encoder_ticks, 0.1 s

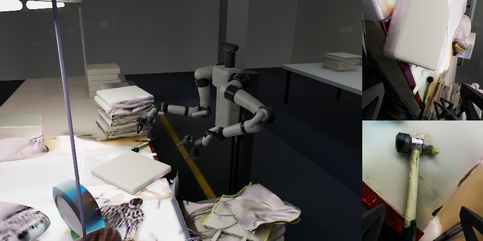R joints 16 10 18 -117 -51 36 -74, 457 -329 86, 46 19 -87, 56 -82 12, 89. L joints 22 80 -33 -143 124 -26 -2, 341 132 143, 80 -39 -46, 42 -20 89, 90. Camera 938 1686 942, -33 -88 -34, -93 35 0
2229,2163,2256,720,1466,2459,1205,89,2298,2957,1675,419,3461,1754,2029,90

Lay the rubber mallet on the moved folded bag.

2225,2150,2264,727,1484,2511,1179,90,2298,2957,1675,419,3461,1754,2029,90
